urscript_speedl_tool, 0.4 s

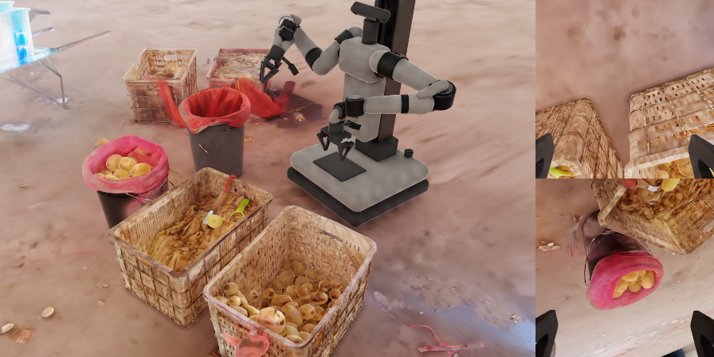R -20 718 1735, -48 82 -31, 7 -32 -95, 89. L 248 914 1508, 1 100 -2, 58 -2 -81, 89. Base. Camera 1364, 0 56 83, 100 0 0

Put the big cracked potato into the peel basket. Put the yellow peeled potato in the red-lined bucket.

speedl(in_tool([0.000, 0.000, 0.000, 0.00, 0.00, 0.00]), a=5) # right
rq_move(3) # right
speedl(in_tool([0.000, 0.000, 0.000, 0.00, 0.00, 0.00]), a=5) # left
rq_move(3) # left
set_base([0.050, 0.003, 0.027])
